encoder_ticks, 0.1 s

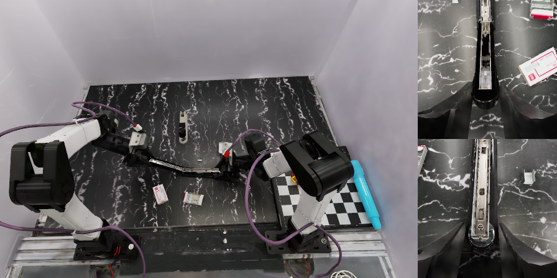R joints 24 103 29 33 -55 -33, 252 -58 20, 7 92 -38, 100 -9 -2, 36. L joints -1 98 62 -60 56 98, 273 176 98, -8 -83 -55, -99 10 -2, 30. Camera -129 -37 835, 55 0 -84, -3 -100 -2
2318,3219,2382,2419,1422,1667,36,2036,3167,2757,1362,2687,3164,30

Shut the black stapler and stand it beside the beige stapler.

2312,3218,2381,2418,1422,1666,0,1966,3117,2784,1405,2758,3002,25
